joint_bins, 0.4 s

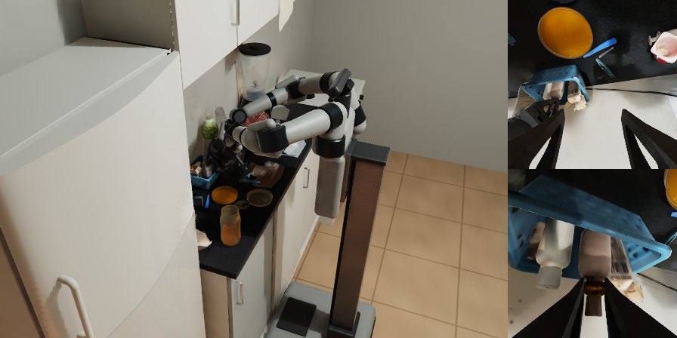R joints -62 29 -69 -84 -89 -36 -28, 543 -29 105, 50 21 -84, -40 92 -1, 20. L joints -88 59 -90 -117 -62 -28 -36, 410 112 201, 46 -12 -88, 25 97 0, 58. Camera -282 1478 1236, 31 -77 -56, -93 -37 0

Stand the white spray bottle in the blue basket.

136 122 127 138 118 132 133 43 128 128 128 128 128 128 128 166
